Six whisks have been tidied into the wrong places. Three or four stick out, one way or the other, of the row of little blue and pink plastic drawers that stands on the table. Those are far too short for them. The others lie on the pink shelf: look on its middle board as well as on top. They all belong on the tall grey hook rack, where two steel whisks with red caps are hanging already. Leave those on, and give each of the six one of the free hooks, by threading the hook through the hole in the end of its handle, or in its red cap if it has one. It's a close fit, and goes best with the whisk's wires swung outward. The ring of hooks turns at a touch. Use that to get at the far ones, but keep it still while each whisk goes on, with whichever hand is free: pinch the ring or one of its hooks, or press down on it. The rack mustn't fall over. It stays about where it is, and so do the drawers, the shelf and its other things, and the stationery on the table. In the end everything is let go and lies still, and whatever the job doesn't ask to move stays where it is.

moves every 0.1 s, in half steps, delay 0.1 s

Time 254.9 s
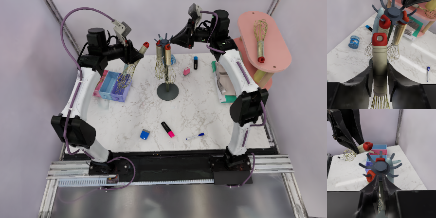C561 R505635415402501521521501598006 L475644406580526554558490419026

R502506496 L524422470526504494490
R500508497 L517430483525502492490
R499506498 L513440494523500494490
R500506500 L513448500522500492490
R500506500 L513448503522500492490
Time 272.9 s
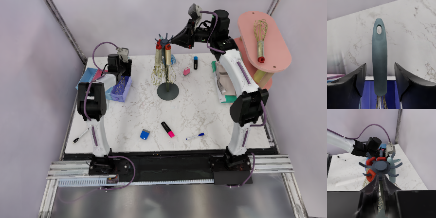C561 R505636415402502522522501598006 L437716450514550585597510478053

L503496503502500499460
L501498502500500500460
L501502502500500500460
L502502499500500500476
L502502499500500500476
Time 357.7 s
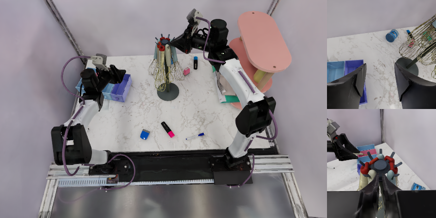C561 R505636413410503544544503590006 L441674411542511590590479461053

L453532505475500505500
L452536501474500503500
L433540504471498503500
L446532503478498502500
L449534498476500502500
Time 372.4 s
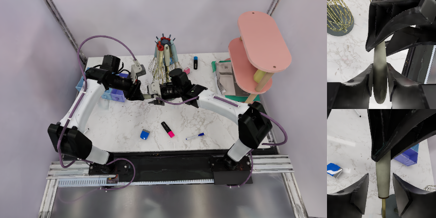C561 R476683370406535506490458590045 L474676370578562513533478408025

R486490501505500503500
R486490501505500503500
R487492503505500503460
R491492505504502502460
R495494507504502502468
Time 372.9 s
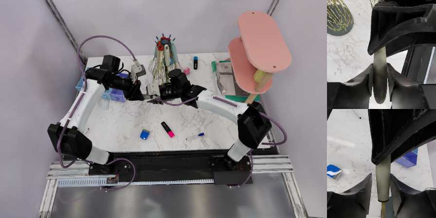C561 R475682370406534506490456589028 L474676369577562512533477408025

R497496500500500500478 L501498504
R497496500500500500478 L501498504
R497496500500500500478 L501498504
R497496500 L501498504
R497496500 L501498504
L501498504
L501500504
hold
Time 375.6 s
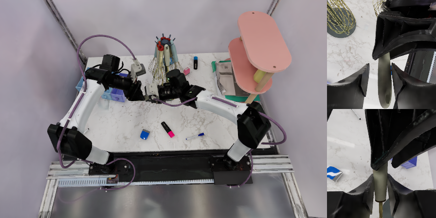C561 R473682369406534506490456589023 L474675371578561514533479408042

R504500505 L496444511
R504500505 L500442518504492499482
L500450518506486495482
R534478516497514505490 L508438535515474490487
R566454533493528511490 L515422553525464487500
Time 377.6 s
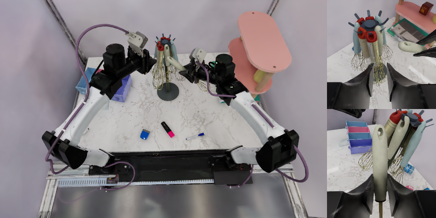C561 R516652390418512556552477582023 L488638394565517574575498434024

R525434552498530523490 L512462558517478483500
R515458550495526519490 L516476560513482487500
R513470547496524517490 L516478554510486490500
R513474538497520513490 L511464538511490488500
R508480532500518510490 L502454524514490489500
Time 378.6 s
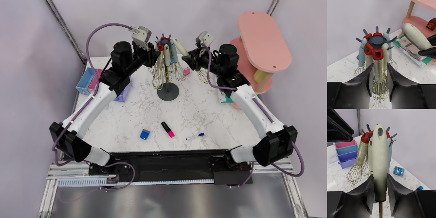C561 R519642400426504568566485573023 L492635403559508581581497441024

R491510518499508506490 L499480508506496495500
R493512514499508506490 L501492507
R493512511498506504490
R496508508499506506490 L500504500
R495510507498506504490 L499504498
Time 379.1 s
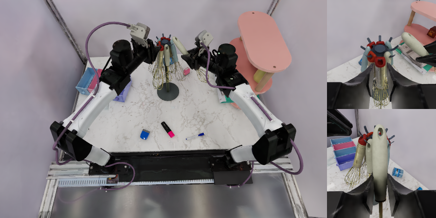C561 R519642402427503569567485572023 L491632405557503582582497443024

R495510507498506504490 L500504497
R495512507500506503490 L500504497
R498512507 L500504497
R501508504 L500504497
L500504497
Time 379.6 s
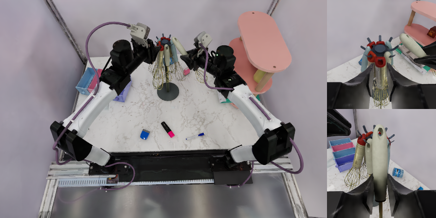C561 R518643402429502570569486571023 L491632405557503582582497443024

L500504497
L500504497
L500504497
L500504497
L506506508
L511506517498498501500
L515506521
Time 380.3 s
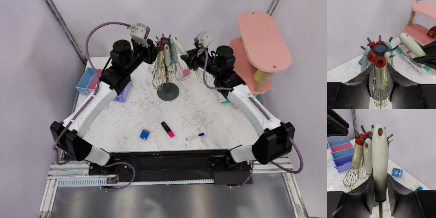C561 R518644403430501571570486570023 L491632405557503582582497443024

L516504526
L513502525
L509498524
L507494521
L504496515
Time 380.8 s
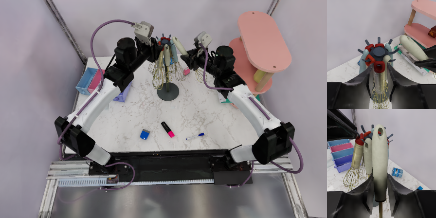C561 R518644403430501571570486570023 L494633408557504582582497443024

L502496512
L500496510
L501496507
L501498507
L501498507
L501498507502498499482
L499498506502498499482
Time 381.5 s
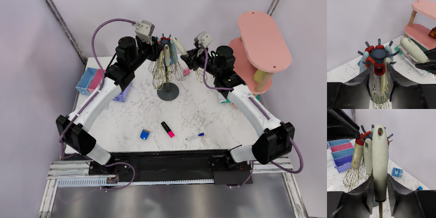C561 R518644403430501571570486570023 L495633409557504582582497444022

L500498503502500499488
L500496500
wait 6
L501500502
L501506502
L500504500
L501504502
L502504499
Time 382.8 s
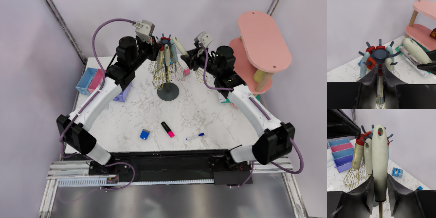C561 R518643403430501571570486570023 L495633410556504583583497444006

L502504499
L502504499
L502506499
L502504499
L502504499
L500504497
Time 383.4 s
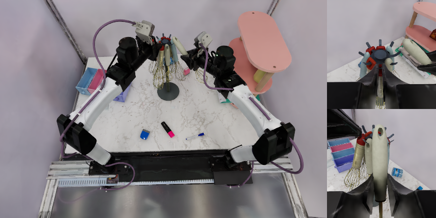C561 R518643403430501571570486570023 L495633410556503583583497444006

L500506497
L500506497
L500504497
L500504497
L499504498
R498504501497500500490 L499504498
R497508503 L500504497
R498512504 L500504497
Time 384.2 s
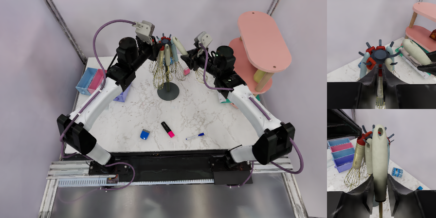C561 R518644402430502571570486570023 L495633410556502583583497444006

R498514504496500498490 L500504497
R498518504 L499504498
R498518504 L499504498
R498522507496500498490 L500504497
R498520507496500498490 L500504497
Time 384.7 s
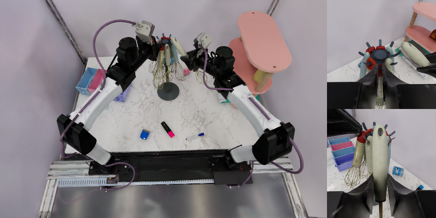C561 R518645402429503571570487570023 L495633410556502583583497444006

R498518507496500498490 L500504497
R498520507 L499504498
R498520507 L500504497
R498516507 L500504497
R498510507 L500504497
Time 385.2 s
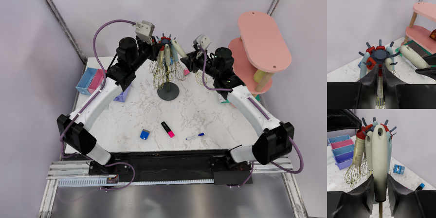C561 R518647402430505571570488570023 L495633410556502583583497444006

R498508507 L499504498
R498508507 L499504498
R498506507 L499504498
R497506505 L500504497
R498506504 L500504497
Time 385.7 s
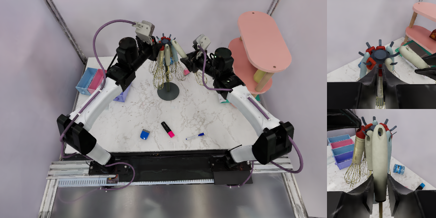C561 R518648402430505571570488570023 L495633410556502583583497444006

R498506504 L499504498
R498506501
R498508501
R500506500 L502504499
R500508500 L502504499
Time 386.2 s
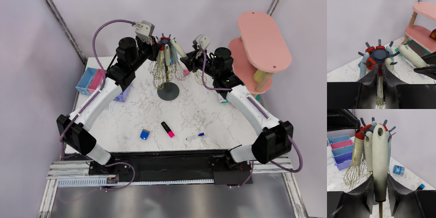C561 R518648403429504571570487570023 L495633410556503583583497444006

R500508500
R500506500
R500508500
R500510503
R501512504496500498490
R501512504
R501512504
R501510502
R503488497 L498502504
R506474495507500502490 L498504504
R506474495507502502490 L500502503
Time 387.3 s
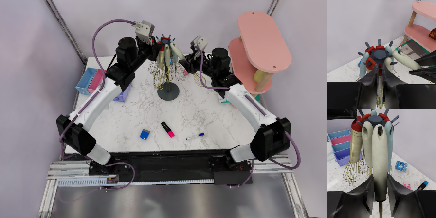C561 R517653404429509570569490572023 L495633409557503582582497443006

R506474495505502503490 L500502503
R506474495505502503490 L500502503
R506474495505502503490 L498502504
R506476495507500502490 L500502503
R503478497507500502490 L500502503
R502482499 L500502503
R498488501 L498502504
R498490501 L498502504
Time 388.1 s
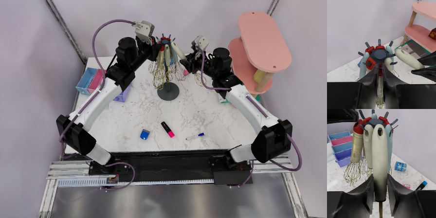C561 R517651403429508570569489571023 L495633409557503582582497443006

R498490501
R497488505
R495488507
R495488507
R495496507
R498502507
R498502507
R498504507
R497502505
R497504505
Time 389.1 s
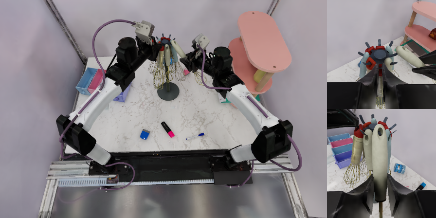C561 R517649403429506570570488571023 L495633409557503582582497443006

R497506505
R498506504
R500504503
hold
hold
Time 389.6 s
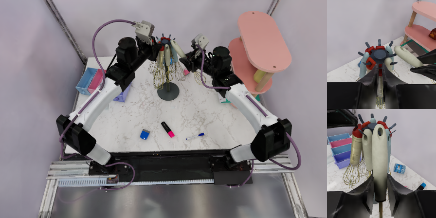C561 R517649404429506570570488571023 L495633409557503582582497443006

hold
R505492496501500502490
R512484493504502502490
R518474490505504503490
R523466487508504504490
R520466489508500504490
R514468491505496503490
R503478497501488502490
R494484499500484500490
R493498501497486500490
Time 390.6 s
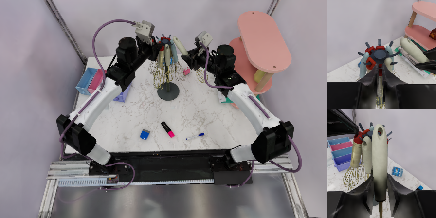C561 R519643404428502570569487571023 L495633410557503582582497443006

R493516498493490498490
R496522495492494496490
R500518497493496498490
R503516497493498498490
R503516497493498498490
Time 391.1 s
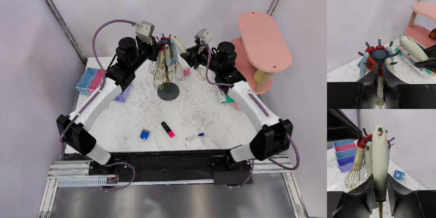C561 R518642404425501566565486574023 L495633410557503582582497443006

R504516499493500498490
R502514499493500498490
R502512499
R500508500
hold
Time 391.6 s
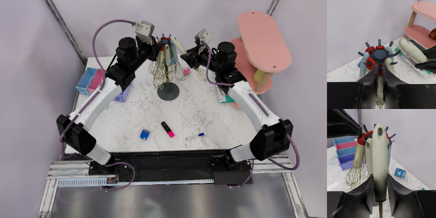C561 R518644404425504566565488575023 L495633410557503582582497443006

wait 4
R500504500
R503508500
R503512500499500498490
R503518500
R500522500496500498490
R499526498
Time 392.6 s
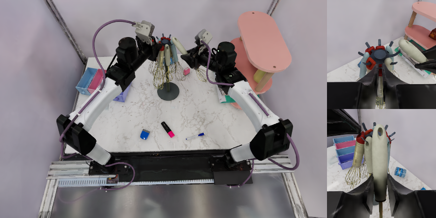C561 R518645404425504566565488575023 L495633410557503582582497443006

R499530498493500498490
R500536500493500498490
R499534498493500498490
R500534500493500498490
R500528500
R500526500
R500526500
R500526500
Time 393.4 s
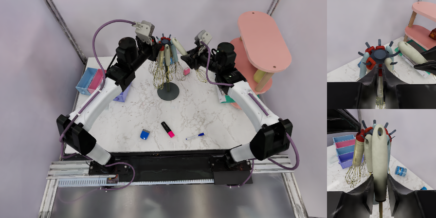C561 R518646404425506566565489575023 L495633410557503582582497443006

R500520500
R500510500
hold
hold
R500496500
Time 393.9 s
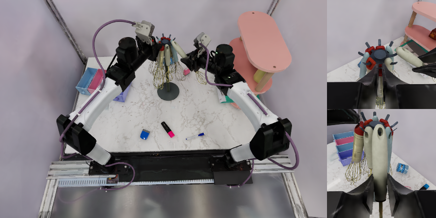C561 R518650404425508566565490575023 L495633410557503582582497443006

R500494500
R500494500
R500494500
R500496500
hold
hold
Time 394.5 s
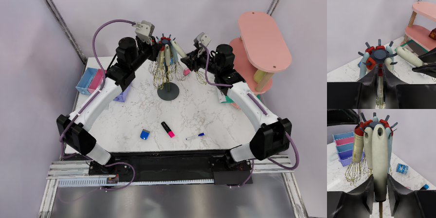C561 R518649404425508566565490575023 L495633410557503582582497443006

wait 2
R497502500
R494504502
R493506504499498498490
R490510503
R490510503
R491506502
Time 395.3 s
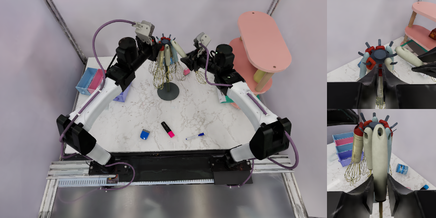C561 R518650405425507566565490575023 L495633410557503582582497443006

R493502501
R494502499
R494502499
R496502501
R496502501
R496502501
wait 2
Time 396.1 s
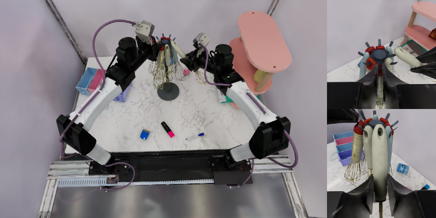C561 R518651405425508565564490576023 L495633410557503582582497444006

hold
R499496498
R499496498
R500496500
R501496502
R501496502
R495502504508502509490
R489508509514502517490
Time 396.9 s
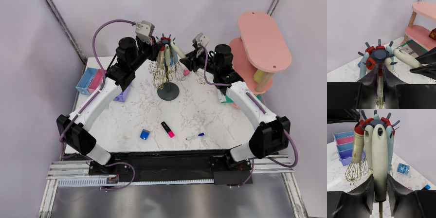C561 R517651405424508565564490576023 L495633410557503582582497444006

R483516511520502525490
R482520512521502532490
R480510514525502536490
R480502514526502538490
R480500514525502539490
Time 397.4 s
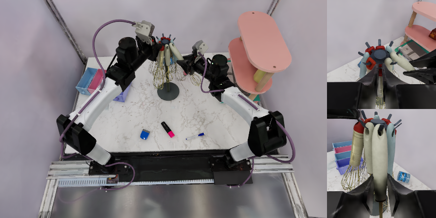C561 R514655407425494565566489575023 L495633410557503582582497444006

R482500512525502539490
R484500508523502541490
R484500506523502541490
R490496500515500531490
R496494495511500522490
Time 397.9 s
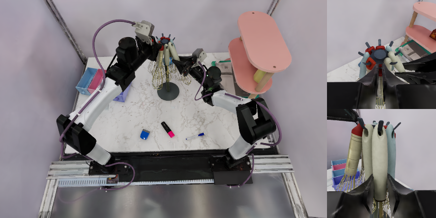C561 R510657411430467563569492572023 L495633410556503583583497444006

R502492490503500513517
R505492491502500509517
R504496492499500506516
R505506496495502504500
R504512499494502502500
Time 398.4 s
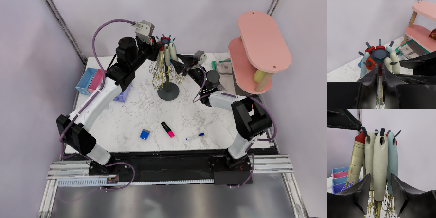C561 R509655410432459561569492572039 L495633410556503583583497444006

R503512497493500501500
R502508499
hold
hold
R523496481
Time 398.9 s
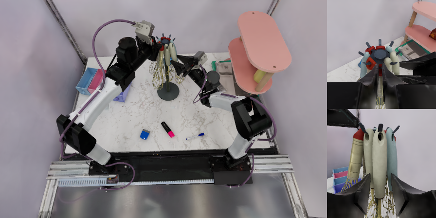C561 R509656410433460562569495572039 L495633410556503583583497444006

R545494463
R566490448
R576484445
R556492461
R552504462 L500498500
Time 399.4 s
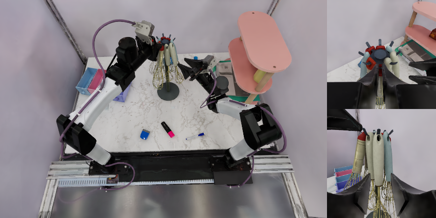C561 R519654402434459563571496571039 L495633410556503583583497444006

R552510460497494497500 L500494500
R549514465497494497500 L500492500
R531502475 L500492500
R507498486503494497500 L500492500
R497508497500494497500 L500492500500500500510
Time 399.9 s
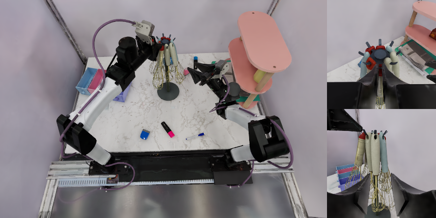C561 R528654396435459564571496571039 L495633410556503583583497444006

R499510498 L500492500500500500510
R500508500 L500488500503500500508
R500508500 L501476502507500496500
R500506503 L501474502509500495500
R501506504 L501474502509500495500
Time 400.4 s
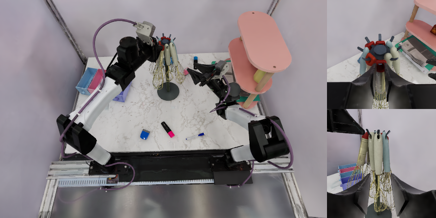C561 R528654395433459562569496572039 L495636409556508582583496444015

R501506504 L492474491509498495500
R501506504 L484472477511498494500
R500504503 L476472465511498494500
L467472454511498494500
L460468442511498494500
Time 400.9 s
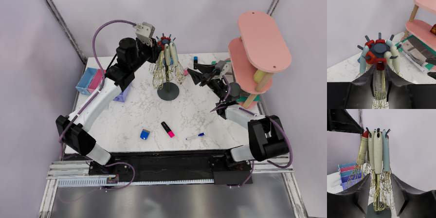C561 R528655395432460562569495573039 L494636408556508582583496444015

L459468441511498494500
L461472444509498495500
L473478460507498496500
L476486468506498498500
L477496472
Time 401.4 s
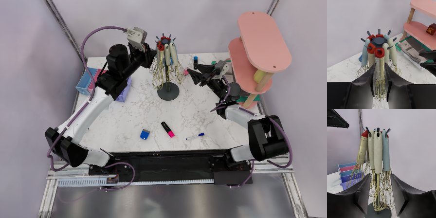C561 R528655395432460562569495573039 L489632399556504582583497444015

L477500472
L477494469
L477488469
L479492471
L479496471
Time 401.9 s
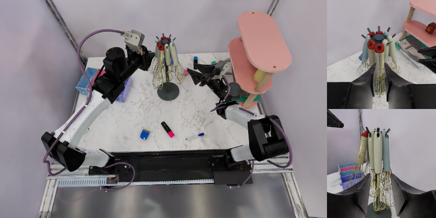C561 R528655395432460562569495573039 L487632396556504582583497444015

L482498476
L485498481
L489498486
L490500488
L490500488
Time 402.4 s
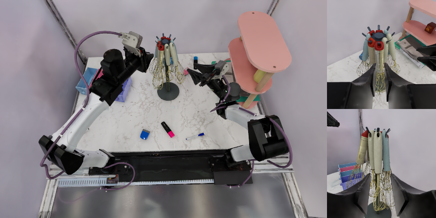C561 R528655395432460562569495573039 L485632394556504582583497444015

L490496490
L493490495
L496492498
hold
hold
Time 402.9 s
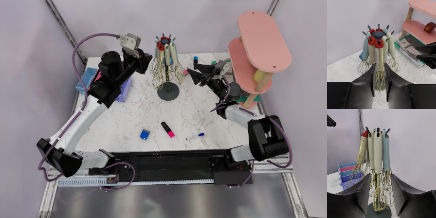C561 R528655395432460562569495573039 L484632392556503583583497444015

hold
hold
hold
hold
hold
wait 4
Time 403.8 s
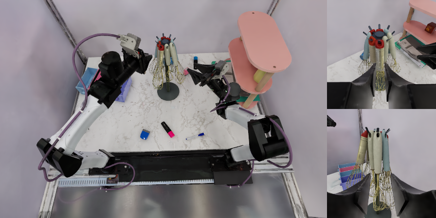C561 R528655395432460562569496572039 L484632393556503583583497444015

hold
hold
hold
hold
hold
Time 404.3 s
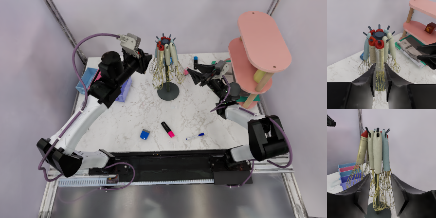C561 R528655395432460562569496572039 L484632393556502583583497444015

hold
hold
hold
hold
hold
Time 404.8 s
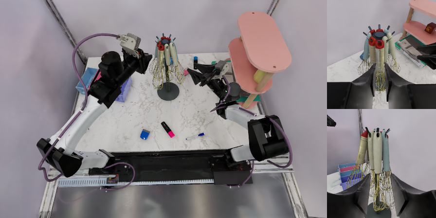C561 R528655395432460562569496572039 L484632393556502583583497444015

hold
hold
